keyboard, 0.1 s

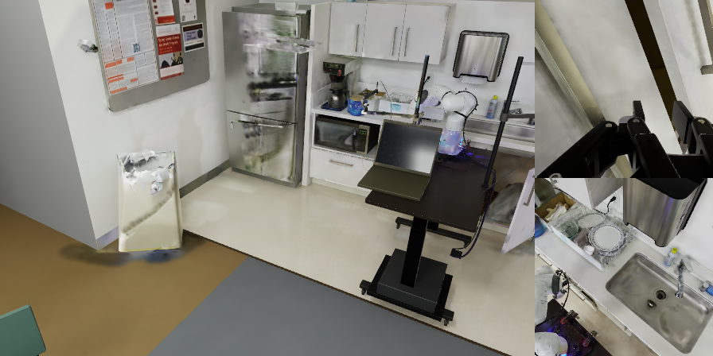R 1131 1496 3274, 24 80 56, -73 52 -44, 32. Camera 1180, 0 46 89, 100 0 0

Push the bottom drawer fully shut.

> d8 f10 s5 e3 j3 x1
